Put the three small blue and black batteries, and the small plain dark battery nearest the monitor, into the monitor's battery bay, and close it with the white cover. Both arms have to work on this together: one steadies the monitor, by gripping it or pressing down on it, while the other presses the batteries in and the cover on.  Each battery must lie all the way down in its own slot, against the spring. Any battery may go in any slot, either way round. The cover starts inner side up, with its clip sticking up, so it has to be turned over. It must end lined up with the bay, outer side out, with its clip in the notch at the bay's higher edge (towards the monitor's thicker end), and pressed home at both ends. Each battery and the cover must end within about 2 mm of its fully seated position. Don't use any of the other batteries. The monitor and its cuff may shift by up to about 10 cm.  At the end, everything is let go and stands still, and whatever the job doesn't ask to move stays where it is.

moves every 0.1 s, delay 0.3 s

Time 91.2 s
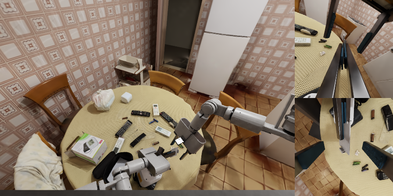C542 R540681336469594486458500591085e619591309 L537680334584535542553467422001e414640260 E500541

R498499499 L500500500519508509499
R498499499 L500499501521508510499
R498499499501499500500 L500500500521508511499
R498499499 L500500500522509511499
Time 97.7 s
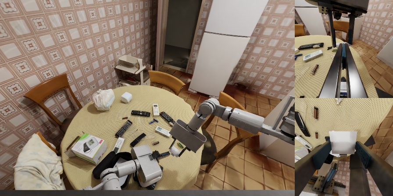C542 R537680335469594486571513431053e618593309 L528672329584534542544502410000e407643250 E500541

hold
L482519494497500505500e490501494
L442560478491500516500e469503481
L413585462487502524500e455503472
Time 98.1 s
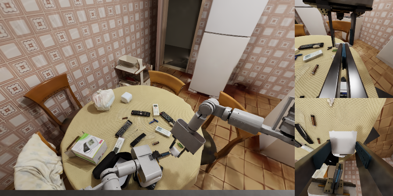C542 R537680335469594486562509422053e618593309 L528672329584534542544502410000e406644249 E500541

L425567463489503520500e463500476
L467526482495501508500e483499489
L494504496
hold
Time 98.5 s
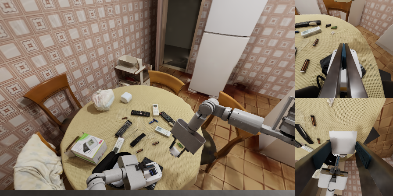C542 R537680335469594486562509422053e618593309 L503697319573559535542501409000e396644243 E500541

hold
hold
R492508499500502500500e494506499
R471528492499508499500e475520496
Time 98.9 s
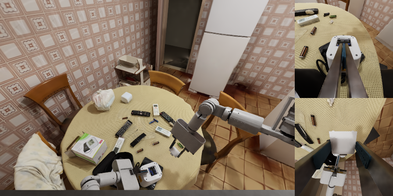C542 R537680334469594486562509422053e616594308 L497701316571563533542500409000e392644241 E500541

R447548480498514498500e454534490
R433554469497515498500e442540483
R436546465496513499500e445534479
R455528472497509500500e463522484
R481510487499503501500e486508493
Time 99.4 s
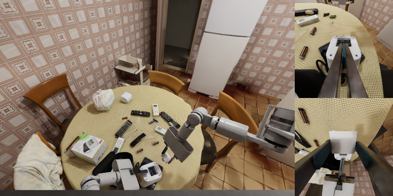C542 R523694329470595488550505414053e606602306 L497701316571563533542500409000e392644241 E500541

R496502496
hold
hold
hold
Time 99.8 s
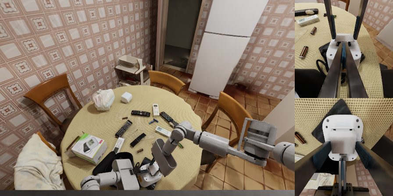C542 R507704320468594488541502409053e592611300 L497701316571563533542500409000e392644241 E500541

R500501501 L500501501
hold
R500501501 L501501500
R501501500 L501502500
R501501500 L500502501
L500502501
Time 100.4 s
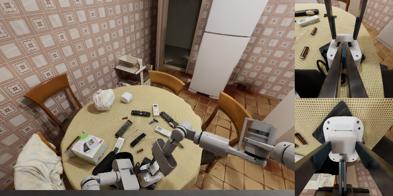C542 R508705320469594488540502408053e592611300 L498701316571562533542500409000e392644241 E500541

R500501500501500500500 L501502500
R500501500 L501502500
R500501500 L501502501
R499501500 L501502501499500500500
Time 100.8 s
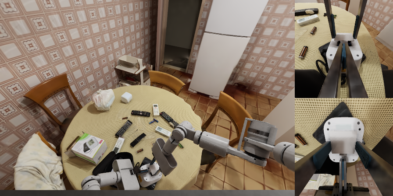C542 R508705321468594489540502409053e592611300 L498702316571562533542500409000e392644241 E500541

R499501500 L500502500
R500501500 L500502500e504500496
R500502500 L500502500e505500495
R499502500 L501502500
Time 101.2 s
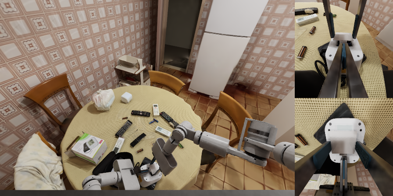C542 R508705321468594489540503409053e592611300 L498703317571562533542500409000e393644242 E500541

hold
L500501500
L500502500
L500502500
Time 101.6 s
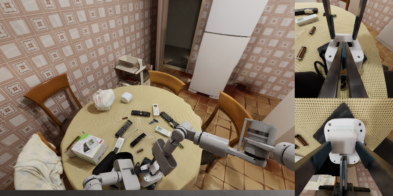C542 R508706321468594489540503408053e592611300 L499703317571562533542500409000e394644241 E500541

L500501500
L500501500
L499502500
L499503500
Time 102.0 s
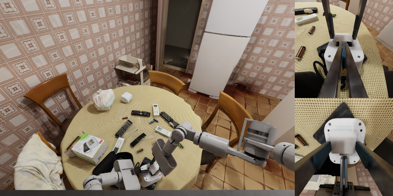C542 R508706321468594489540503408053e592611300 L499704317571562533542500409000e394644241 E500541

L500502499
L500502499
L500502500
L500503500
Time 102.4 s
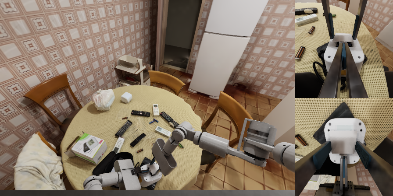C542 R508706321468594489540503408053e592611300 L499704317572561533542500409000e394644241 E500541

L499503500
L499503499
L499503499
L499503499
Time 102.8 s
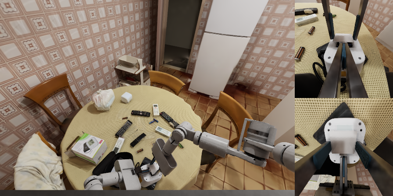C542 R508706321468594489540503408053e592611300 L500704317572561533542500409000e395644241 E500541

L500500500
hold
hold
hold
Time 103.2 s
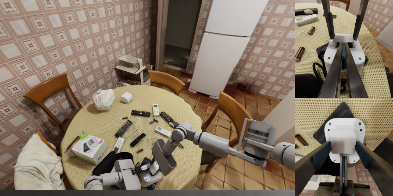C542 R508706321468594489540503408053e591611300 L500704318572561533542500409000e395644242 E500541

hold
R500501499
R499501499
R499501499
R499501499
R499502499
R499501499 L499502499
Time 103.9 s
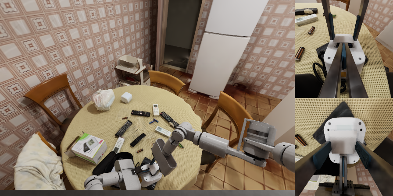C542 R507706321468594489540503408053e591612300 L500704318572561533542500409000e395644242 E500541

R499501499
R499501498499500500500
R499501499
R499502499
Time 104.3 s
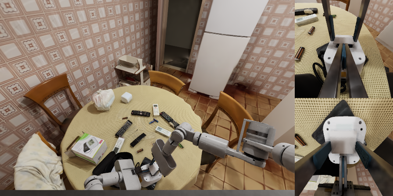C542 R507707321468594489540503408053e591612300 L500704318572561533542500409000e395644242 E500541

R499502499
R499502499
hold
R500502500
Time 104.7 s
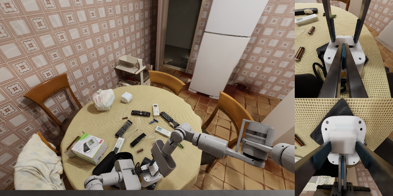C542 R507708320469594489540502408053e590612299 L500704318572561533542500409000e395644242 E500541

R500502500
R499502499
R499502499
R500502500
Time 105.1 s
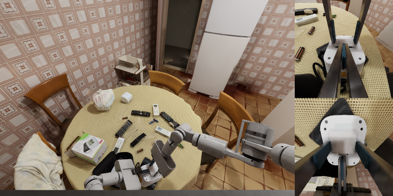C542 R507708320469594489540502409053e590612299 L500704318572561533542500409000e395644242 E500541

R499502500
R499502500
R500500500
R500500500
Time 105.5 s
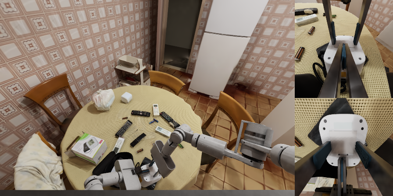C542 R506709320468594488540502409053e589613299 L500705318572561533542500409000e395644242 E500541

hold
hold
R500499500500500500514
R500498500500500500514
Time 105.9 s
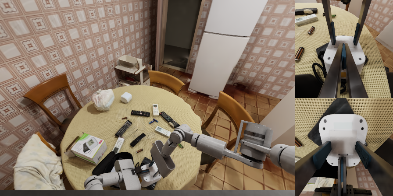C542 R506709320468594488541502409053e589613299 L500705318572561533542500409000e395644242 E500541

R503495501500500500518
R505493503500500500510
R506492504
R506492503
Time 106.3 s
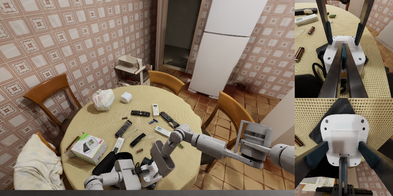C542 R506709320468594489541503409069e589612299 L500705318572561533542500409000e395644242 E500541

R504495502
R502498501
hold
hold
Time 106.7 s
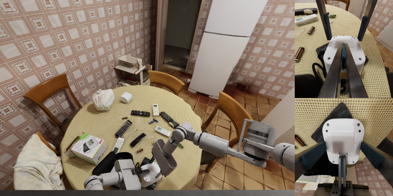C542 R508707321468594488541502409077e591612300 L500705318572561533542500409000e395644242 E500541

hold
R500500499507479502488
R500500500514458505488
R500500500515452506481
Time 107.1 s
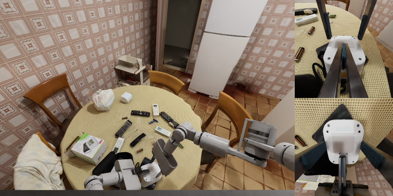C542 R508706321468594488541502409077e592611300 L500705318572561533542500409000e395644242 E500541

R500500500515452506486
R500500500516453506481
R500500500516453506486
R500499501516452506480
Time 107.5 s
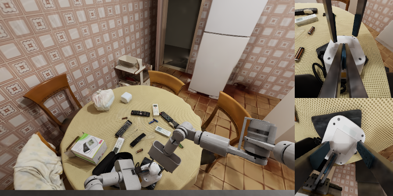C542 R509706320469594488584521450057e592610301 L500705318572561533542500409000e395644242 E500541

R499499501516453506485
R498501500509474503493
R496503499502495500500
R496503498
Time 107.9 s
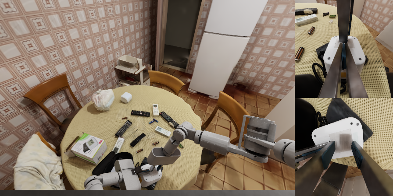C542 R509706320468594488591534526033e592609302 L500705318572561533542500409000e395644242 E500541

R497502499
R499503500
R499503500
R499503500
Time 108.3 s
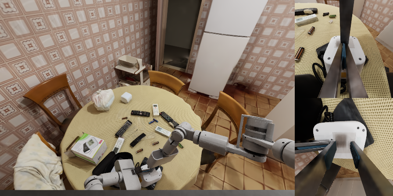C542 R507707321468594489586533540030e591608302 L500705318572561533542500409000e395644242 E500541

R500503500
R500502500
R500502500
R500503500
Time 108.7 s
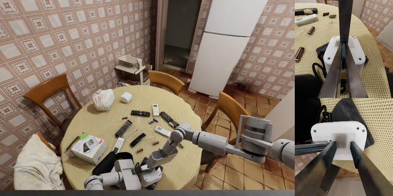C542 R507708321469594489586533539030e590609302 L500705318572561533542500409000e395644242 E500541

hold
R500501499
R500501500
R500502500
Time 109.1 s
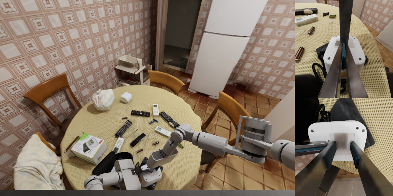C542 R507709321469594489586533539030e590609301 L500705318572561533542500409000e395644242 E500541

hold
R500502500
R499502500
R500500500
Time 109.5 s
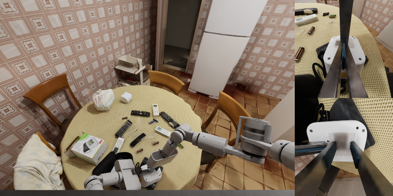C542 R507710321469594489586533539030e589609301 L500705318572561533542500409000e395644242 E500541

R500500500
hold
hold
R503490502 L500495499
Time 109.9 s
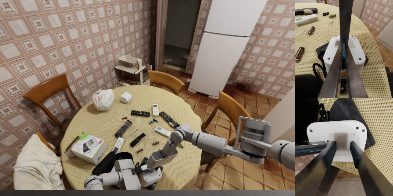C542 R507710321469594489586533539030e589609301 L500705318572561533542500409000e395644242 E500541

R506481503 L500490500
R508476502500500500505 L499487500500500500514
R508473504500500500505 L499484499500500499507
R509471504500500500516 L497481499500500500511
R508470504500500500513 L496479498500500500507
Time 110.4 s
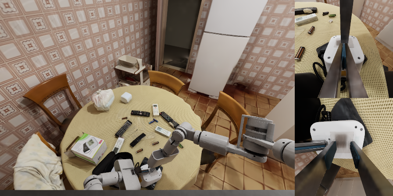C542 R508706321468594489586533539031e592608303 L499703317571562533542500409002e395644241 E500541

R508469504500500500518 L496477498500500500519
R508468504500500500513 L495476498500500500514
R505482503500500500506 L497486499501500500506
R501495502 L500496499
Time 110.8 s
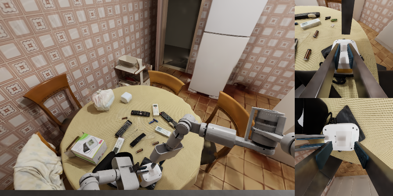C542 R511693322468594488586534539051e598602307 L498695317571562533542499409019e393644240 E500541

hold
hold
hold
hold
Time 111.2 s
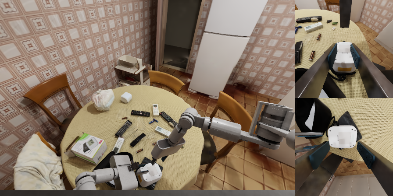C542 R513686324468594489585533540061e601598309 L497690317572561533542500409029e393644239 E500541

hold
hold
hold
hold
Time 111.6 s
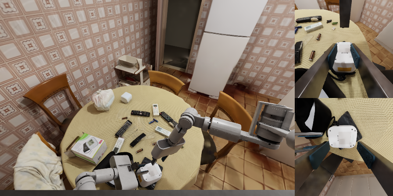C542 R513686324468594489585534540061e601598309 L497690317572561533542500409029e393644239 E500541

hold
hold
hold
hold
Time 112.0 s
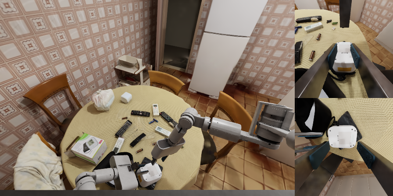C542 R513686324468594489585534540061e601598309 L497690317572561533542500409029e393644239 E500541

hold
hold
hold
hold
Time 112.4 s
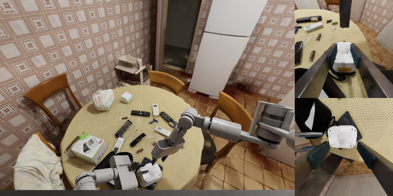C542 R513686324468594489585534540061e601598309 L497690317572561533542500409029e393644239 E500541

done
